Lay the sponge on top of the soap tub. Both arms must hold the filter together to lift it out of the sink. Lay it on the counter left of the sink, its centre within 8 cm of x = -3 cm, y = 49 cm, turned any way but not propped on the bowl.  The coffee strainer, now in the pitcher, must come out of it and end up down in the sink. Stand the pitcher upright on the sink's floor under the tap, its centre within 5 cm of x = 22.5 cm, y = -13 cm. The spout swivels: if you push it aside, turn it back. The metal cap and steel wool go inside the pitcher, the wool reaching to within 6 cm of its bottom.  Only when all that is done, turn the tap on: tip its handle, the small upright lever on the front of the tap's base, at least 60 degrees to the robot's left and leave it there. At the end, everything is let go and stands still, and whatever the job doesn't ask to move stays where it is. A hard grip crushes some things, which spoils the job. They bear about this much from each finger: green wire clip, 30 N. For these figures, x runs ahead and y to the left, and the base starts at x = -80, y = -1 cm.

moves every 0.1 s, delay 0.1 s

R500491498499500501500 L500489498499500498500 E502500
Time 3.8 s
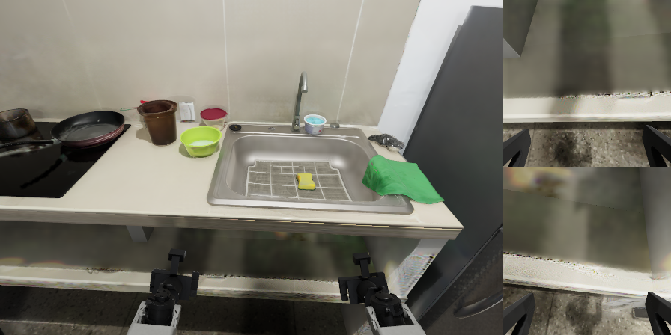C537 R587691358507564577599486503089e580656208 L445687360493560579599514498089e450656208 E500536

R499484496498501503500 L495478497497499498500
R499469494498502505500 L495459496496499496500
R500460492497502507500 L495447494495498495500
R499453491497502507500 L494443491495498495500
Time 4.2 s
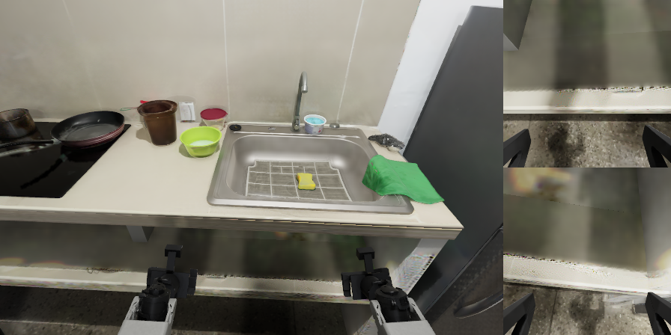C537 R587679356505567574599490502089e581656208 L445676356497567574600507498089e447656209 E500536

R496472495498501504500 L498459500499499497500
R497471496498501504500 L495457494495501497500e375465518
R499465493496501504500 L486443490494499499500e368455523
R503448489496501504500e629460519 L487427488494499498500e365444531
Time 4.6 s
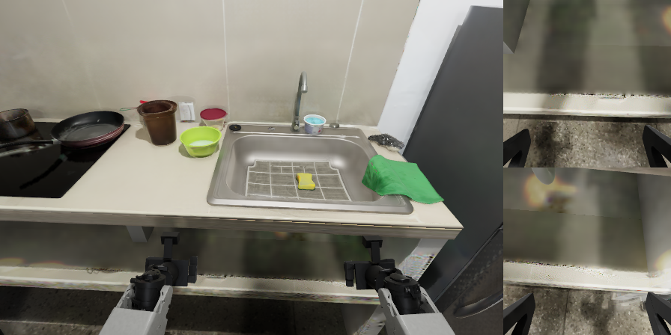C537 R584669355502567574600496501089e589655210 L446666357500567574600500500089e434653212 E500536

R504433487496501503500e629452526 L492412488495500499500e370437537
R500443487495500502500e615453525 L495427486494501500500e384438534
R496438484494500502500e600454527 L493422483494501501500e398440534
R495433482494500502500e591453530 L492415482494501502500e406438536
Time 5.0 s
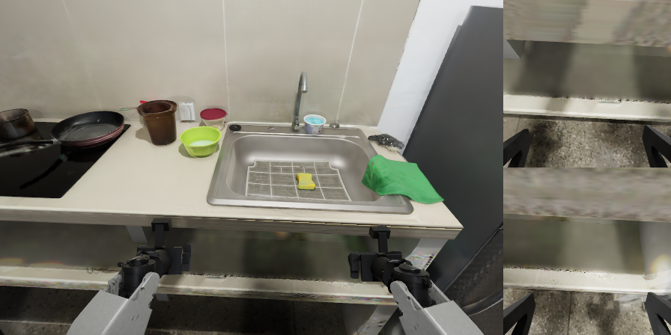C537 R584657355501567575600499499089e609649213 L446652356502568574600497500089e414645217 E500536

R497444484495499500500e579455527 L493428485495501502500e418441532
R496439486496499500500e563461528 L494424486497501503500e433448532
R495437487497499499500e547458524 L493421487498501504500e446443527
R494433491e532456520 L494418490500501504500e442425522
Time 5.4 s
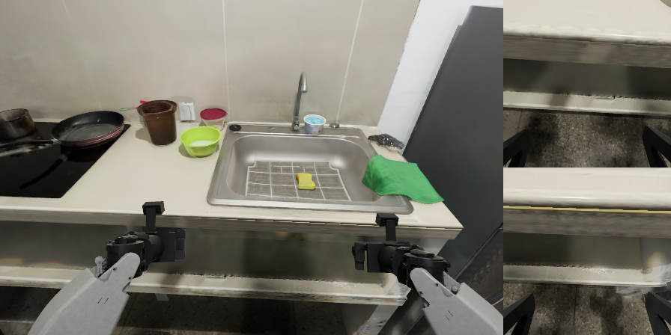C537 R583641350501570571600500498089e626639220 L446633352503571570600496500089e396632225 E500536

R495436497 L491421494503501503500e396345535
R497464500 L491446496501499504500e406351534
R494470499 L487442494500498504500e414343532
R493466496502498502500e501479500 L481429492500497504500e422335527
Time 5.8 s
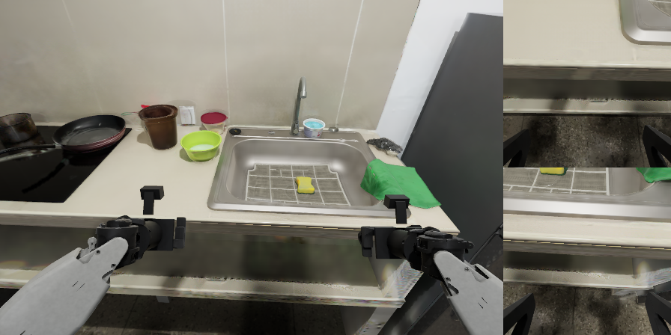C536 R580626354501568573600499500089e631632229 L450622355506570571600496495089e380613236 E500536

R496471497500501501500e497479498 L475437493501495504500e435351518
R497468497501499501500 L470429491501494504500e444356511
R498480498497502500500 L469442490500493503500e453370503
R496471497499500500500 L468434489501493503500e461380498
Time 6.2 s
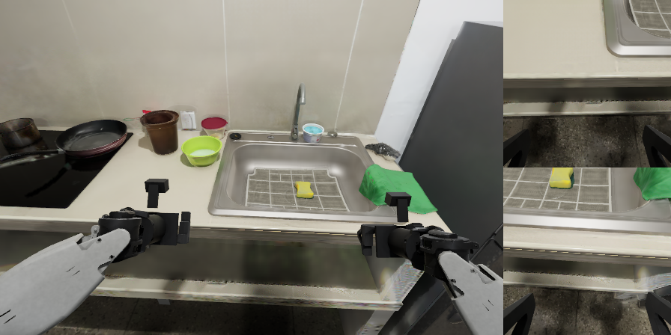C536 R583621354499566575600500501089e635632231 L455615355507570572600497494089e375597242 E500536

R495478497497502500500 L468448492501493503500e469398494
R495469497499499501500 L472441492502494503500e476409492
R495477497497502500500 L476455495502495502500e484428491
R496470497499500501500 L483448497503497502500e489440493
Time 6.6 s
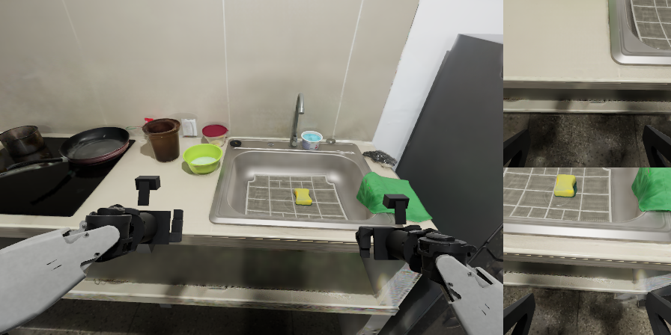C536 R581620348499566575600500501089e633631224 L449609347503569572600498498089e367581237 E500536

R496479497497502500500 L489461500502499502500
R496472497499500501500 L495457499
R495479497497501500500 L497468499
R496480497497502500500 L497471498
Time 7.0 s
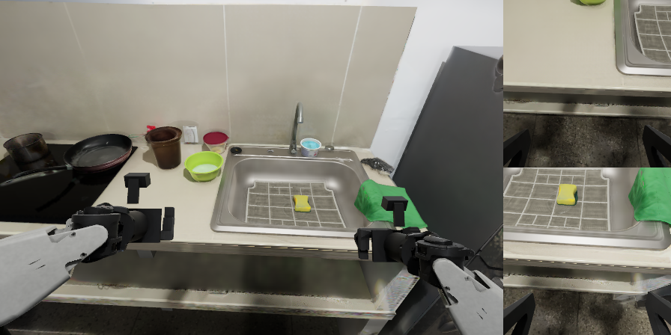C536 R576624349500566575600500500089e627636225 L444610349503569572600498498089e360578240 E500536

R496478497497502500500 L495468499
R496485498497501500500 L495477500
R499492499 L496486500
Re499496499 L496494500
